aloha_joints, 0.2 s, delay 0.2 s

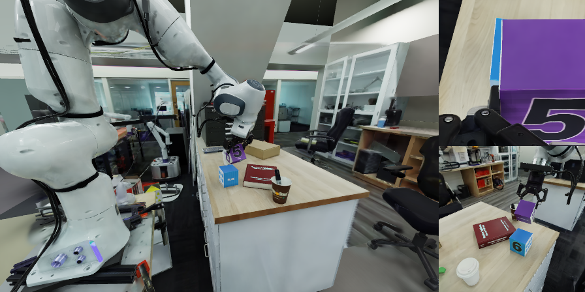R joints -18 6 23 -128 42 132 64, 546 146 222, 5 53 -85, 100 1 7, 82. Camera 214 -476 455, 35 89 -28, 93 -37 -2
[-0.310, 0.102, 0.399, -2.230, 0.727, 2.304, 1.122, 0.93]

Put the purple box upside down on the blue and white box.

[-0.391, 0.272, 0.418, -2.211, 1.107, 2.154, 0.810, 0.93]
